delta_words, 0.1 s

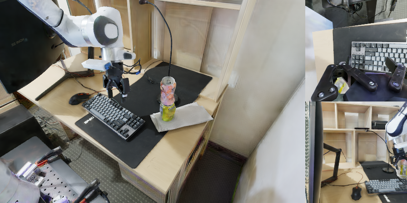R -153 458 548, 1 94 -35, -75 24 62, 88. Camera 623, 0 65 76, 100 0 0

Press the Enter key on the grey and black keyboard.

R up 3 away 1 tipaway 0
